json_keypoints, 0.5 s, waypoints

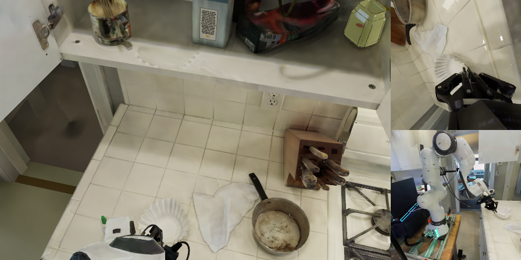R 473 189 35, 53 -20 -83, -75 35 -56, 8. Camera 152 -1 985, 61 16 -78, 24 -97 0
{"arm": {"points": [409.6, 213.5, 134.4, 483.3, 184.5, 43.2, 462.5, 194.4, 27.5]}}

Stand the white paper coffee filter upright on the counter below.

{"arm": {"points": [409.6, 213.1, 134.3, 492.3, 179.8, 49.9, 453.4, 198.3, 20.6]}}
